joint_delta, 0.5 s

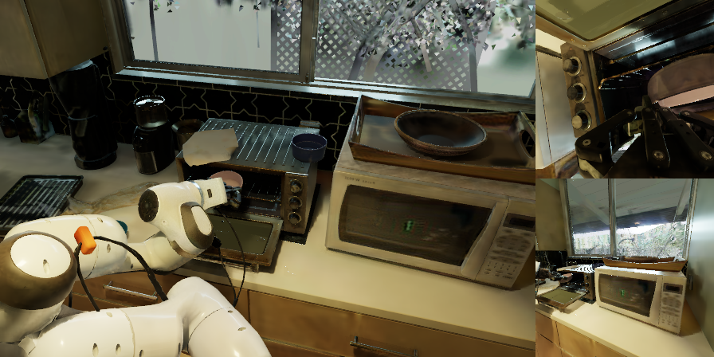R joints -30 -57 72 -169 15 187 62, 455 170 210, 88 -18 -44, 30 93 22, 4. Camera -362 -245 862, 77 30 -56, 36 -93 0

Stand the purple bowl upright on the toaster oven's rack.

R310565595604471556490496
